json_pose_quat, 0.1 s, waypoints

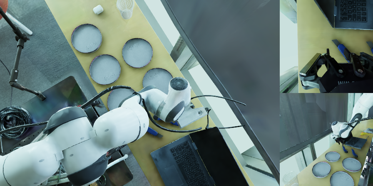R 700 -147 55, -1 -42 -91, -100 1 1, 50. Camera 500 -61 1185, 7 12 -99, 87 -49 0
{"arm": {"position": [0.700, -0.147, 0.055], "rotation": [0.155, 0.687, -0.694, 0.149], "gripper": 0.050}}

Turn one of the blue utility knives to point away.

{"arm": {"position": [0.695, -0.148, 0.062], "rotation": [0.144, 0.716, -0.668, 0.140], "gripper": 0.049}}
